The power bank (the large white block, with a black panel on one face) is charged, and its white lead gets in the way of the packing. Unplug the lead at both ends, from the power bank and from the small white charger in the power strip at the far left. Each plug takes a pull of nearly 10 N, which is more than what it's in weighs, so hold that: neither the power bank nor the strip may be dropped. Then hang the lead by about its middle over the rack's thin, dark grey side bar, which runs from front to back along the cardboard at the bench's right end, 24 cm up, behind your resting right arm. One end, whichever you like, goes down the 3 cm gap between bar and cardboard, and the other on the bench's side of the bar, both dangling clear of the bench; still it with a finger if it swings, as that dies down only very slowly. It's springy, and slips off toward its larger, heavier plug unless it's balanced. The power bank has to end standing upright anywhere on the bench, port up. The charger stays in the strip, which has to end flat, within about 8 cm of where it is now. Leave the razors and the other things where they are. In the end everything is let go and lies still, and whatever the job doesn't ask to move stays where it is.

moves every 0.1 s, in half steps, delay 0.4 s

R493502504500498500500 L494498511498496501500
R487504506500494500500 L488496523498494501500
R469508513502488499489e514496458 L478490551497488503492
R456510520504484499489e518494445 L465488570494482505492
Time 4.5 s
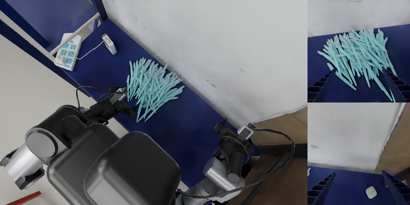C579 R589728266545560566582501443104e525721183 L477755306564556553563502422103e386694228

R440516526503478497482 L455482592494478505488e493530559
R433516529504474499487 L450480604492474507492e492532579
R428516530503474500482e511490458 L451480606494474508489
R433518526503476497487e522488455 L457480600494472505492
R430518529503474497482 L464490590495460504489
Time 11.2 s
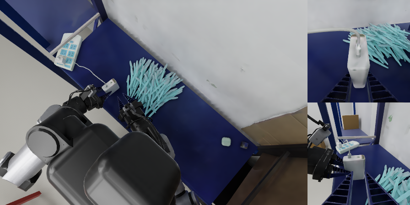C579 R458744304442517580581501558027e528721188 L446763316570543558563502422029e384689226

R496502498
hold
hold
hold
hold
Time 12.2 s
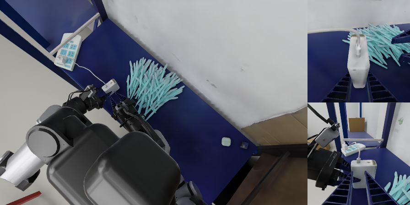C579 R450745306438514577578500563027e528720195 L446763316570542558563501423029e383688227

R481500521
R474502531498500501500
R472502535
R472504535
R477506528
R481506521
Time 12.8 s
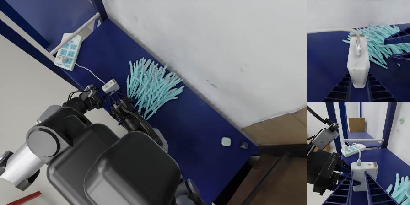C579 R448745309438514577578501563027e526720198 L446763316570542558563501423029e383688227

R491506514499500498483
R492502507500498497483
R495502504500500500481
R498502501500500500488
R498500501502500499490
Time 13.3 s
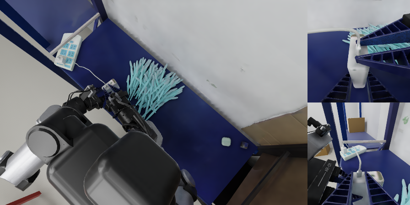C579 R442746316438514577578502563023e522718207 L446763316570542558563501423029e383688227

R498500501502500499490
R498498501500500500490
R500494500
R500482500
R500474500
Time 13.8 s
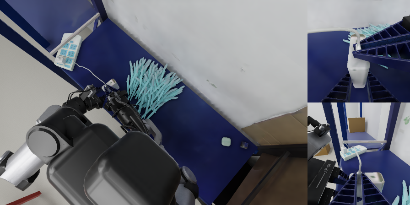C579 R441746316437514577577501563011e523717209 L446763316570542558564501423029e383688227

R498464501
R496458501 L496504501
R494460502 L494504502
R501484502
R503492500
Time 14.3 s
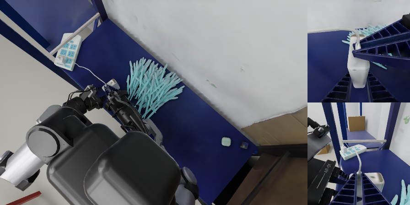C579 R442745316437516576577501563011e524717208 L447762316571542557563501422029e383688227

R503496500
hold
hold
hold
L492498497
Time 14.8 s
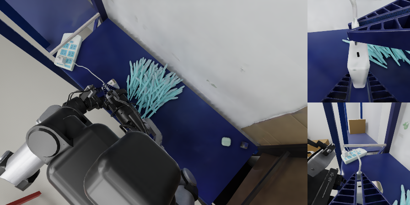C579 R441739316437514576577501564011e523718208 L446763316570542558563501423029e383688227

L483498493
R504500499 L461500483500502500490
R509502498 L444500475
R510508496500500497490 L428500472
R509514495 L425498472e483468496
R511532491 L435488483498500501490e476464505
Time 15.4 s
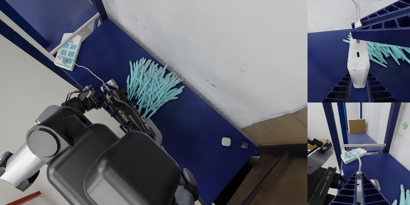C579 R442739316437514577577501563011e524718207 L444762315571542557562501422029e383687226

R512550487 L447482485
R515572484497498497490 L463468500500502500490
R514578485496496495490 L469462511500504500490
R514582485495496494490 L478456517e475464517
R511578485496498495490 L480454517
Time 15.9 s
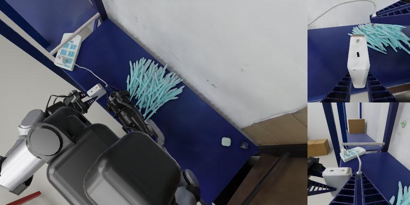C579 R444743315437513577578501563011e526717207 L428760310571542556562501421029e381681224

R507574483495498494490 L487460522
R504572483495498494490 L491464529498502501490
R505560488495498494514 L501472550
R504554489495498494500 L510480566
R503532495497498497512 L527486586502498499490
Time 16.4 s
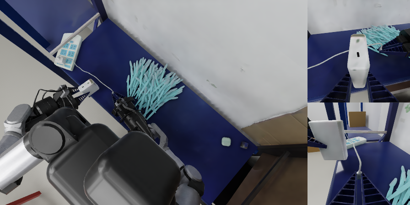C579 R447761311436517575576501564011e529716210 L422750313573541555560501420029e376674227

R502522496 L533492596502496499490
R506506495 L538502599502494499490
R508496491499500498500 L540514598500492500490
R516484481497500497500 L544524597500490500490
R520474472 L546532595501488502490
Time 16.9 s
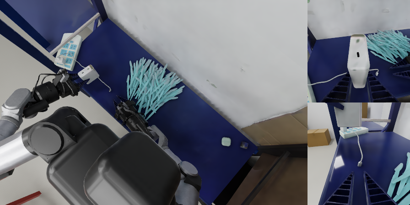C579 R448774308436522574576500566024e527715212 L424744330572542555561500421029e370673239

R525468471497500500500 L547538597500486500490
R522470470 L550540600500486500490
R514474480 L549542596500486500490
R509484486499500498500 L546542590500486500490
R503492495 L540546577500488500490
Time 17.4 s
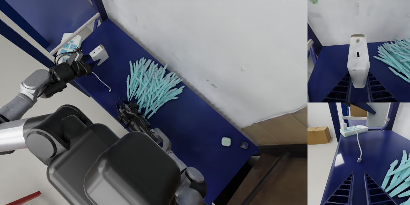C579 R453771303436525573575500566024e532716207 L435750356566542562568500427029e370681261

R500496500 L535548568503490500490
L522546547500492500490
L515542532
L507532518
L505526506500498500490
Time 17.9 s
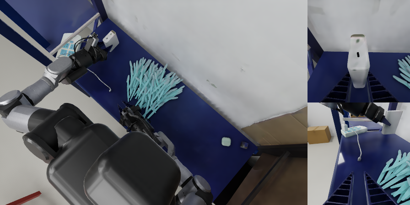C579 R456767299437526573575500566024e537716200 L446760379558542570577501436029e380692280

L501518502
L501510502
hold
hold
hold
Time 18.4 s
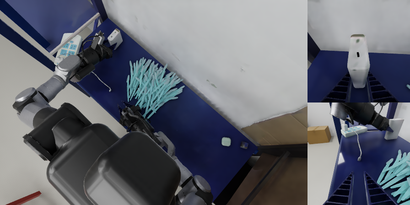C579 R456767299437526573575500566024e537716200 L449769384556542571579500438029e388700284

hold
R502494499 L500500500500500500506
R503488497
R506470498499498498500 L497498497500500500524
R507458496497496497500 L495496494500500500524
R507442499499494498500 L482492479500500500521
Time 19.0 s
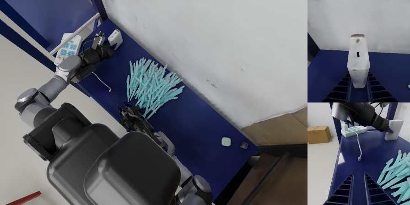C579 R456767299437527573575500566024e537716200 L449770385556542572579500438029e389701284

R510436499499494498500 L471486467498500501508
R511434498497496497500 L457478450
R510432496497496497500 L448468440498498501500
R510430499499494498500 L437464430498494501500
R510430499499494498500 L434458427500494500500
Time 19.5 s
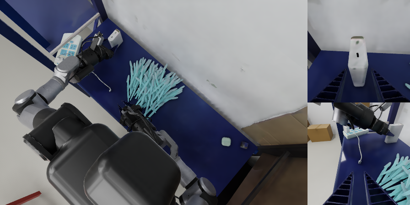C579 R457758298435530570573500568024e542715199 L448767383556541572579500438056e387700281

R511432498497494497500 L431458427498492501500
R510432496497494497500 L428456430498490501500
R511432498499494496500 L427458431498486501500
R510432496497494497500 L423460429498484501500
R510434496497494497500 L419474438500480500500
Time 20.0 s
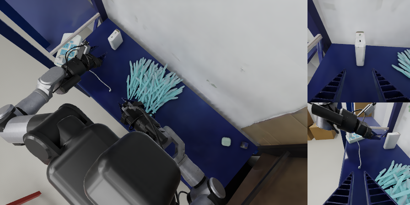C579 R460742297433534566570500571024e549711200 L434757367554541574581501441058e375690264

R510434496499494496500 L415488444500476500500
R509442498 L410508454500468500500
R509448498499496498500 L405518461500464500500
R506464498 L403524462500462500500
R506474500500498497500 L401528462498460501500
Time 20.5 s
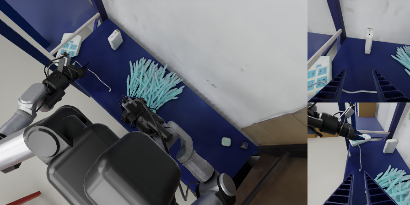C579 R463726296431539561566501575024e556704206 L415748351543541581588501453058e373681241

R502490499 L416526467500466500500
R500496500 L428520472500472500500
L452514481499480498500e520508483
L467510486500486500500
L485508492498494501500
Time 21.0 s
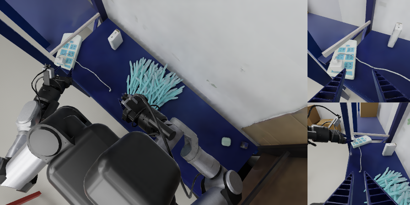C579 R465717296430541558564500577024e559698211 L391752341515540590599501483058e383685223

L493506495
L500504497
L499504496
L499504496
L499502496
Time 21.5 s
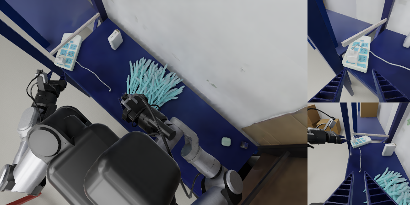C579 R465716296430541558564500577024e559698211 L382754338503540592600501496058e389688219

hold
hold
hold
hold
L498508507
L495514515502502499500
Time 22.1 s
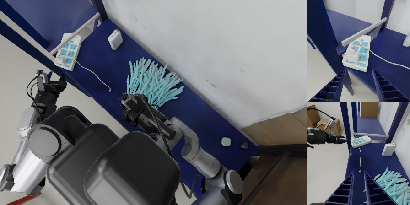C579 R465716296430541558564500577024e559698211 L382754338503540591600501496058e388688220

L490526528504504499500
L483536539503506500500
L481544545503506500500
L481542548504506502500
L488538547
L494532551502502499500
L502526548
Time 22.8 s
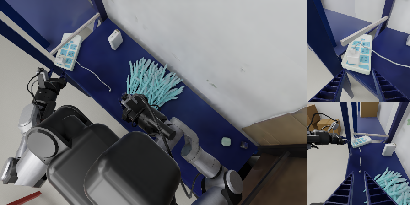C579 R465716296430541558564500577024e559698211 L380761344507539592600500493058e388694226

L504520544
L508516540
L509514537
L506512529500500500476
L504510520500500500476
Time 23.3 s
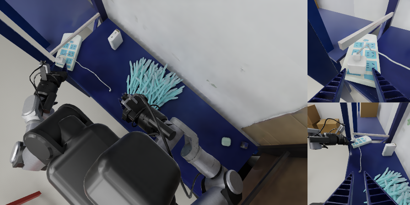C579 R465716296430541558564500577024e559698211 L378769356509537592599500490058e388702239

L504506510500500500460
L504504505500500500460
L501504502500500500460e494496505
L501504502500500500460e493496504
L500504497
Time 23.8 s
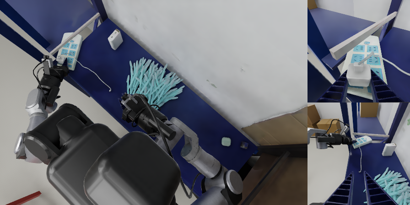C579 R465716296430541558564500577024e559698211 L379772363509537592600500490041e389705246

L500504497
L500504497
L500504497
hold
hold
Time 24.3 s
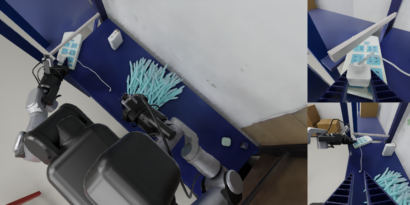C579 R465716296430541558564500577024e559698211 L379772364509537593599500490041e388705247

hold
L503500497500502500490
L505496496
L512488492503508500490
L518478490504512499490
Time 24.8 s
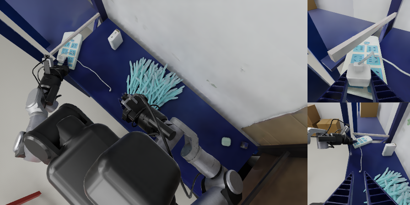C579 R465716296430541558564500577024e559698211 L380772364509536593600500490041e388705247

L529468485506516500490
L542458482508518501490
L557456477509520498490
L560456472509520498490
L557460474509520498490
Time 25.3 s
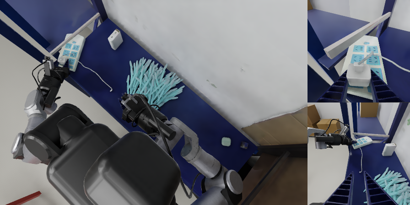C579 R465716296430541558564500577024e559698211 L382770361514536592599500484041e388703245

L553462475509518498490
L537470484506512498490
L525478492504508499490e489484494
L513482502e489488499
L507486505
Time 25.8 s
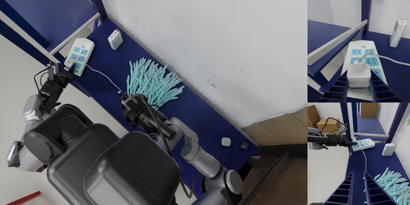C579 R465716296430541558564500577024e559698211 L395763353530531590595500469040e386700238

L504486507
L504486507
L504486507
L504486507
L502490506
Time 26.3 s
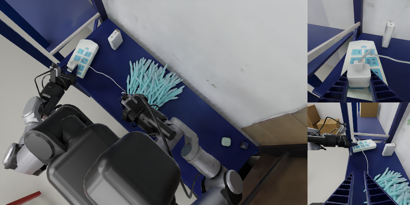C579 R465716296430541558564500577024e559698211 L399761351533530589594500465040e385698236

L501494504
L501496502
hold
hold
hold
hold
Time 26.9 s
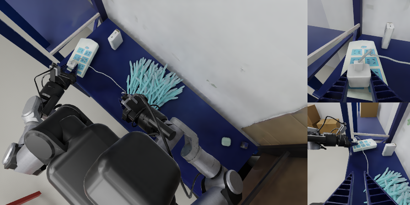C579 R465716296430541558564500577024e559698211 L399760351534529589593501464040e385698236

L499492498500504500490
L500486497500508500490
L500468494502516499490
L499454490502524499490
R501498502 L498442489504528499490
L501436483504530499490
R501490507502500499500 L513428481506524498490
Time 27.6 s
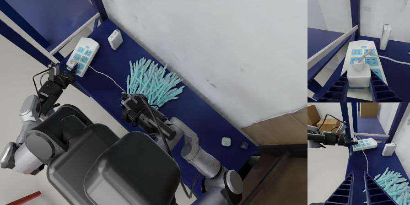C579 R465716296430541558564500577024e559698211 L400757351539528588591500459040e383695237

R499484514503500497500 L518424481509518495490
R498474523506500495500 L534418478511512491490
R499470530508500493500 L543414479512506490490e498468464
R500466534508500493500 L547416475512502490490
R499466533508500493500 L547420475512502490490
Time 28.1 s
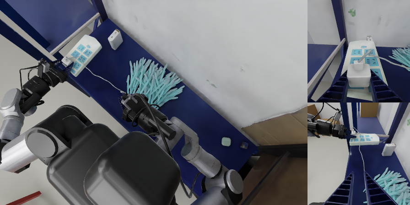C579 R465715297430541558564500577024e559697212 L403740347559523577579501439040e375685239

R498464534508500493500 L551424477512500490490
R498464534508498493500 L558432479511500491490
R499464535508498493500 L571442478509498492490
R500464534508500493500 L579450479508496493490
R499464533508500493500 L588456476508498493490e521496466
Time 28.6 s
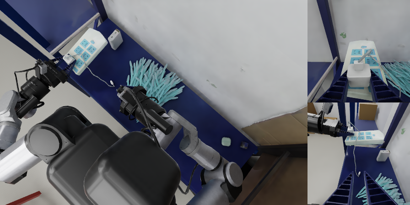C579 R464708304432541561563491577024e558693220 L414718341565508576576501435040e376679230

R498464534508500493500 L591456479509496492490e520500472
R498464534508500493500 L591462482506496492490
R499464533508500493500e498458531 L588464485503498492490
R499464533508500493500e499452530 L581470496503500495490
R499466535508498491500 L581474504503500495490
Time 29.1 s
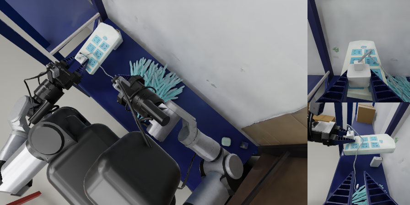C579 R464699312434541563562482577024e557686228 L433704336563498578578502437040e382678221

R498470531506498492500 L569482509
R500470527506500495500 L560486511
R500480518 L542494509
R499486511503500497500 L530494504
R498494507e504480505 L514496501
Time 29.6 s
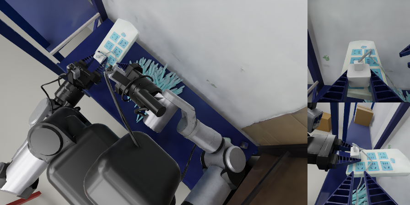C579 R463690320436541565559473576024e555677235 L454698336561493579579501439040e385684220

R500496503e505484503 L506496500
hold
hold
hold
hold
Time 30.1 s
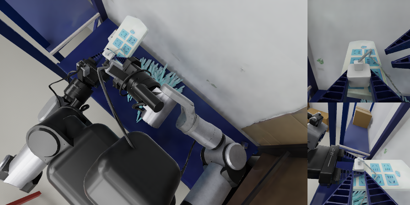C579 R463686323437541566559470575024e554673237 L461696337561493579579500439040e385689224

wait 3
R498502504501500502494
R495504507501500502494
R488510513503498503492
R482512519503498503495
R477518525e483492514
R471518531e477486520
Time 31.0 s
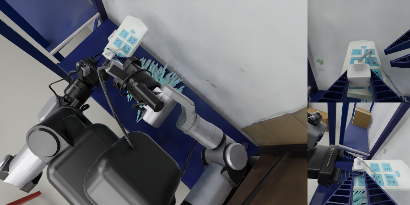C579 R463686324437540566559469575021e554672238 L461696337561492579579500439040e385689224

R474518528
R477516522
R485510516501500502493
R489504509501500502493e498480507
R495502504500500500488e505472506
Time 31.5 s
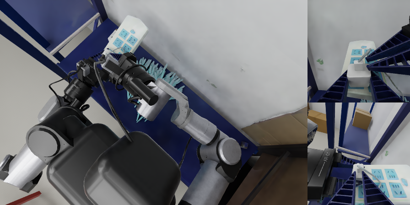C579 R457689330436539566559470575015e550672241 L461696337561492579579500439040e385689224

R500502500500500497492
R501500502500500500494
R500500500500500500494
R499494498500500500494e505478503
R497488497e505470503
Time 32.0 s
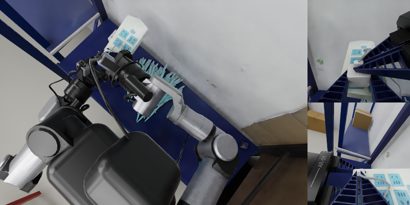C579 R454691333435538566559470575007e548669243 L461696337561492579579500439040e385689224

R496478495
R493470492
R489462491 L498504501
R486458491 L496508501
R492474494e503470503
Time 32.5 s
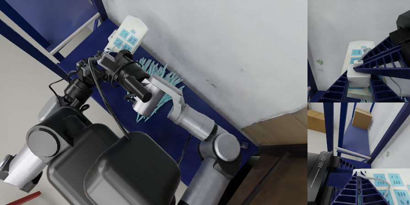C579 R454690332436539566559470575007e549665243 L462696337561492578579500438040e385689224

R495484494e504470502 L502496499
R496494495
R496498495
hold
hold
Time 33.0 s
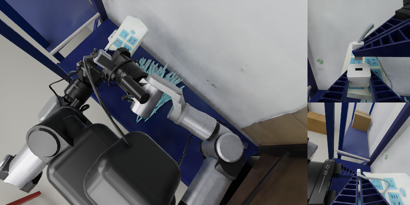C579 R453683331436538566559470575007e549660244 L461696337561493579579500439040e385689224

hold
hold
hold
hold
hold
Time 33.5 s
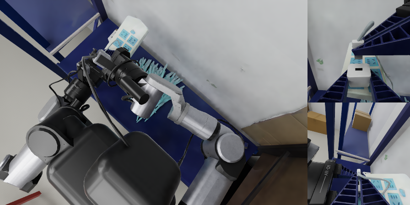C579 R453683331436538566559470575007e549659244 L461696337561492579579500439040e385689224

hold
R504498499501500502494 L494504500
R507496496501500504494 L487508501498498501490
R519492491502502511494 L469520501497496503490
R526484488503504516494 L456528501497496503490
R538480483506504522494 L436540503495494504490
R543474476507504526494 L423546503493492504490
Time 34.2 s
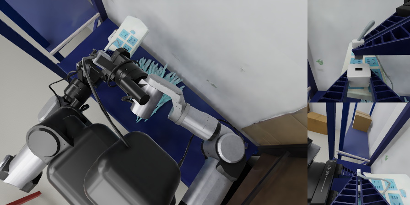C579 R453682330435538566559470575007e550659243 L461696337561492579579500438040e385688224

R559470470508506533494 L412554505491490505490
R565462465512506538494 L408558503492490507490
R575464464512508538494 L405562503492490507490
R575462461514510538494 L408564503491490505490e485484507
R578464459517516535494 L416568507491490505490e482490516
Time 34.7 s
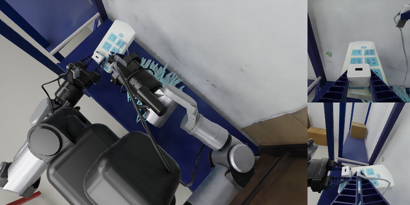C579 R462677326432522570566478572007e559669234 L447704337558497581581500442040e386684220

R580470455519518534494 L426576506491492505490
R580472455521520530494 L437580510491490502490
R580476457522524526494 L444584514490490504490
R577478457525528523494 L452588515490490504490
R575482456526532520494 L455592515491492502490
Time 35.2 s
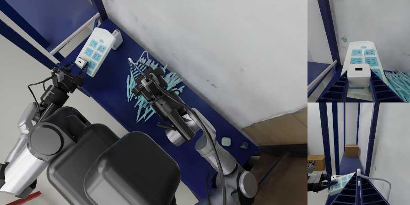C579 R481667316437489577578492562007e565689212 L425720338551505586586501449040e384682220

R578482453526534517494 L459590514491492502490e494532539
R583482452527536516494 L458590515491490505490e494528542
R584484451526536512494 L459584517491492502490
R584484451523536509494 L456580520493492501490
R590480448522538507494 L451566526494490502490
